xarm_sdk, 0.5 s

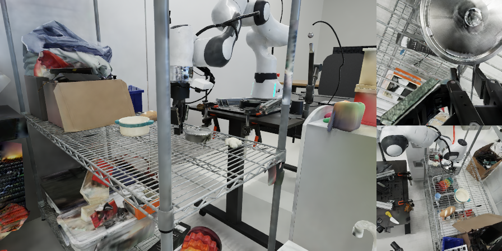R 758 164 61, 6 4 -100, 84 54 7, 20. Camera 1252 810 293, -62 -74 -25, -77 64 0
arm.set_servo_cartesian([757.5, 163.7, 60.9, 176.1, 0.0, 123.0])
arm.set_gripper_position(205)

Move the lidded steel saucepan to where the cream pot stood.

arm.set_servo_cartesian([727.2, 104.0, 61.2, 176.0, -0.2, 132.6])
arm.set_gripper_position(0)
